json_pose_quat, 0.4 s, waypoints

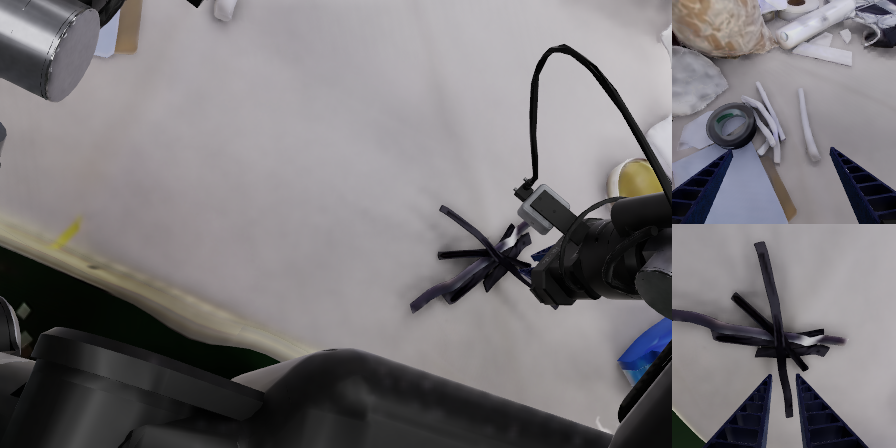R 290 -239 71, 4 6 -100, 89 -46 1, 26. L 443 320 215, 80 -21 -56, -25 -97 -1, 103. Camera 78 246 848, 21 -26 -94, 29 -90 32
{"right": {"position": [0.290, -0.239, 0.071], "rotation": [0.014, -0.854, -0.519, -0.033], "gripper": 0.026}, "left": {"position": [0.443, 0.320, 0.215], "rotation": [0.058, 0.876, -0.115, 0.464], "gripper": 0.103}}

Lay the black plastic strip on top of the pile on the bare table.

{"right": {"position": [0.287, -0.238, 0.034], "rotation": [0.017, -0.845, -0.534, -0.029], "gripper": 0.025}}
